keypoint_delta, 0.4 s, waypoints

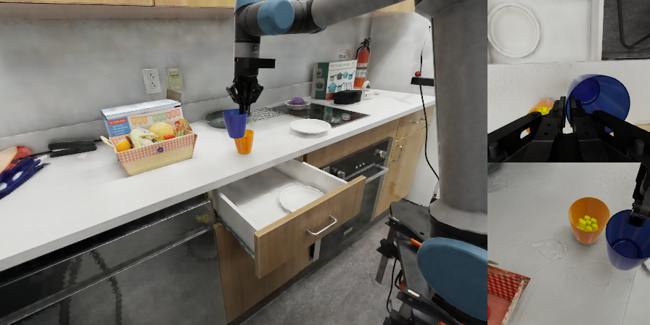R -8 199 756, -9 99 -6, -82 -11 -56, 5. Camera 583, -2 45 89, 100 5 0

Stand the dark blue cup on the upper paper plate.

R557509596496500497505501503
